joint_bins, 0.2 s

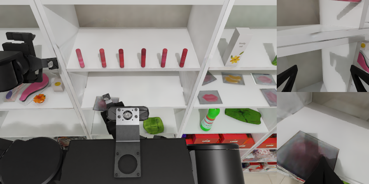R joints -24 0 69 -109 24 -44 77, 373 86 14, 89 21 -40, 31 -93 20, 0. L joints 87 -76 -38 132 61 -42 -81, 338 294 338, 93 -3 -36, -36 3 -93, 99. Camera -144 -15 715, 65 -2 -76, -2 -100 1

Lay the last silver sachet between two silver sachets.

122 126 125 122 131 137 141 0 128 128 128 128 128 128 128 253
